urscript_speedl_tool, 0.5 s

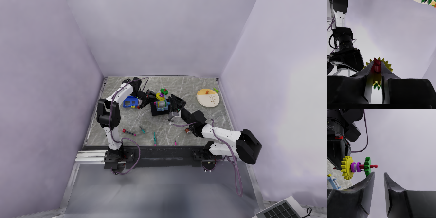R 53 602 456, -76 -35 56, 48 -87 10, 21. L -24 697 513, 89 40 -20, 14 17 97, 13. Camera 937, 1 85 53, 100 -2 0

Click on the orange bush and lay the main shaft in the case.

speedl(in_tool([-0.106, 0.009, -0.075, 0.18, -0.50, 0.35]), a=5) # right
rq_move(126) # right
speedl(in_tool([0.056, -0.041, 0.027, 0.01, 0.27, 0.48]), a=5) # left
rq_move(255) # left
